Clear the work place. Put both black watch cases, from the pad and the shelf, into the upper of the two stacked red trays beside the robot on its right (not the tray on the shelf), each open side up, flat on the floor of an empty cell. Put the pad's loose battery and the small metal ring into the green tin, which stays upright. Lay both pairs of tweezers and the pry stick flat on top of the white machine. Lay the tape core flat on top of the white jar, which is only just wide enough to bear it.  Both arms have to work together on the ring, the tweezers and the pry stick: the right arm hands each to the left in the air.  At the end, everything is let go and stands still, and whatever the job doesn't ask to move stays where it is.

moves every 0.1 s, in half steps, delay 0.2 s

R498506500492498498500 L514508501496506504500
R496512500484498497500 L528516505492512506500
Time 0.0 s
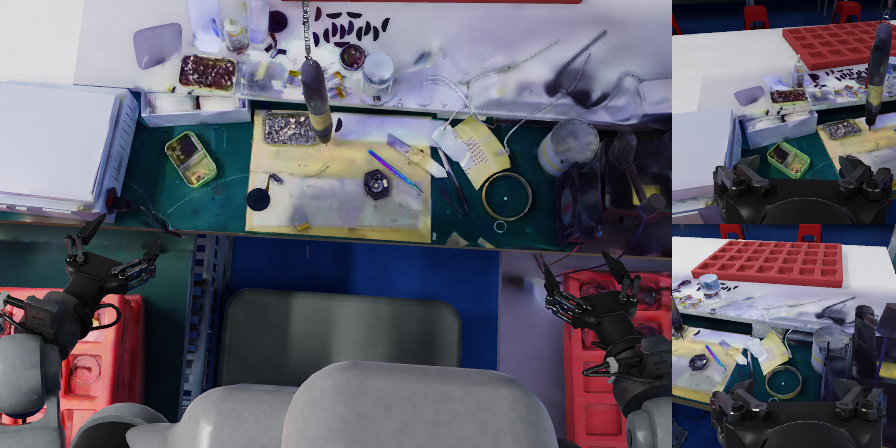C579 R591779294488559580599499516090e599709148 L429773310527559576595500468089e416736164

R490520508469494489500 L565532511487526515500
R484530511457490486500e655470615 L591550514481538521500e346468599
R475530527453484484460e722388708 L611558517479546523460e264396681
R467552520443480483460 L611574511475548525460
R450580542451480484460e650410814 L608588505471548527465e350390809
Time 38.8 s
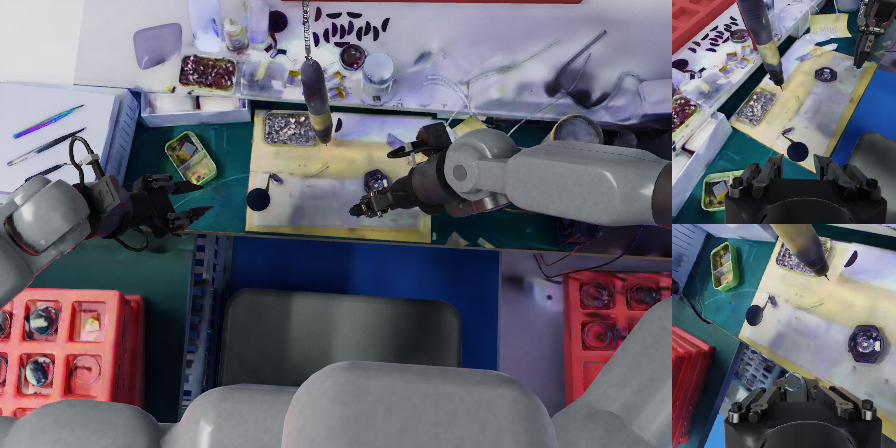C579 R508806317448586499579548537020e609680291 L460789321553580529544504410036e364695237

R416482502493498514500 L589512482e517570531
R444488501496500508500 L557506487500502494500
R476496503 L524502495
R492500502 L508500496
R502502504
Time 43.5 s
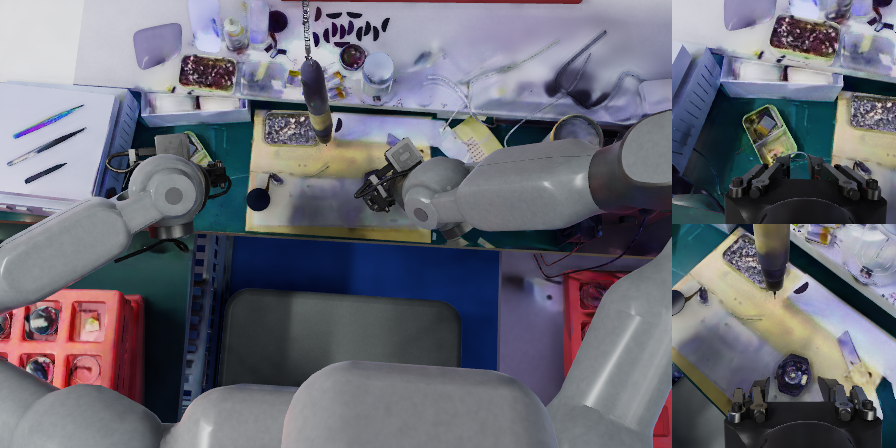C579 R523821332481594530579496561057e594678300 L448805341497593535599499512021e376721261

L476570509494480502500
L488552499496494502500
L498526498
L500510500
hold
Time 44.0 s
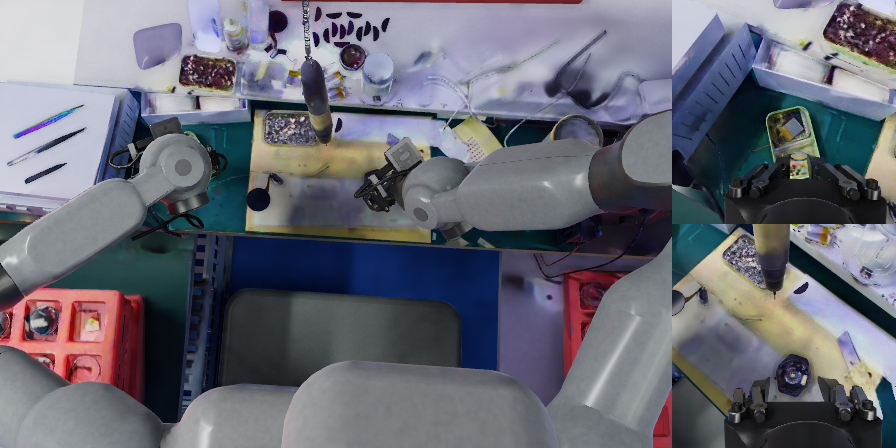C579 R523821332481594530579496561057e594678300 L440818345487595529594502534021e381727265

hold
hold
R498516504 L502518498502492500500
R494530508500498500500 L500536498502484500500
R490536508 L500546494498488500500
R490538508 L496546496498494500500
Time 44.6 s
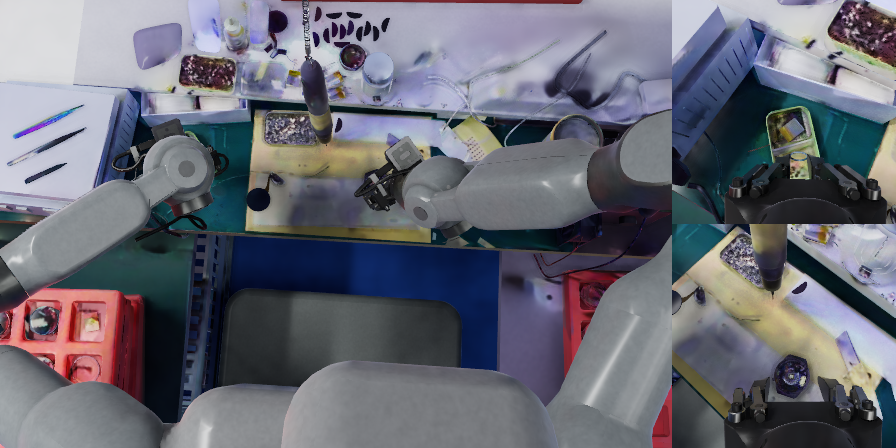C579 R523823333481594530579496561057e593679301 L440820345486595530592502538021e382729265

R492528504 L496530498
R494516500 L496516496
R496506500500498500472 L500504500500500500508
R496502502500498500472 L500502500500500500508
R498500500500498500481 L500502500500500500506
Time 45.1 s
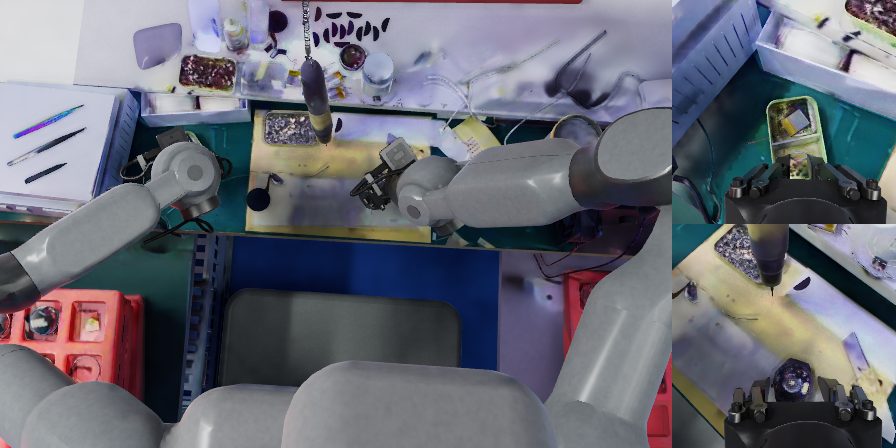C579 R521829335481594530579496561053e590684303 L439828345485595528591502542021e384732266

R498500498500498500486
R498500498500500500486
R500500498500500500486
R500482498 L500482498
R500466496 L500464498
R527456467506508504490 L500420492
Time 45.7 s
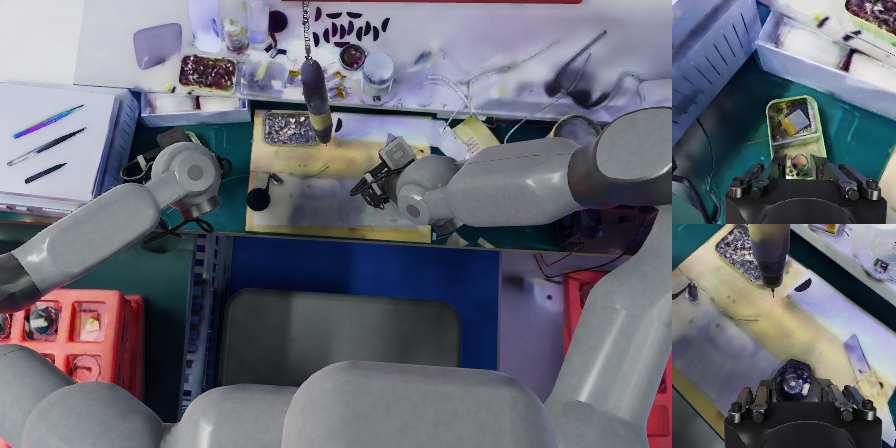C579 R521829334481594530578496562045e591684302 L439828344485595528591502542028e384731265

R551456436510516506490 L499388480
R577480396506524506490 L502380452504512498500
R585494392508530508490e599526439 L503390424506522498500
R597508385504540508490e603544431 L501426432506542500500
R603514385498548508490 L508456454508560498500
